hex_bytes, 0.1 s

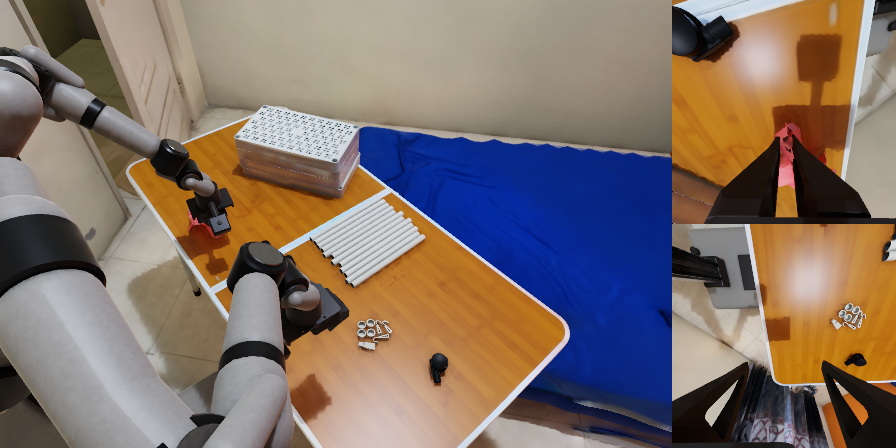R -50 679 365, 0 100 -1, 81 1 58, 89. L -307 811 754, 1 100 0, -89 1 -45, 13. Camera 860, 0 73 69, 100 0 0

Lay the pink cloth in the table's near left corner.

800800800800800800031800800800800800800FFF
